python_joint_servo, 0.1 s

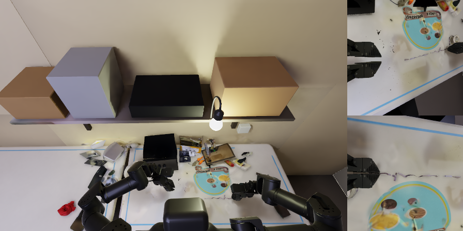R joints -14 -104 52 -124 -23 12 42, 276 -377 35, 1 24 -97, 100 0 1, 1. L joints -53 51 -63 -126 13 50 -66, 329 39 112, -13 -49 -86, -97 26 0, 11. Camera -59 29 1256, 67 -2 -75, -4 -100 -1
right.servo_j([-0.246, -1.819, 0.906, -2.160, -0.394, 0.203, 0.729])
right.gripper.move(0.001)
left.servo_j([-0.922, 0.884, -1.104, -2.207, 0.231, 0.879, -1.154])
left.gripper.move(0.011)

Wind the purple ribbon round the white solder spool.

right.servo_j([-0.195, -1.910, 0.955, -2.140, -0.403, 0.082, 0.658])
right.gripper.move(0.000)
left.gripper.move(0.012)
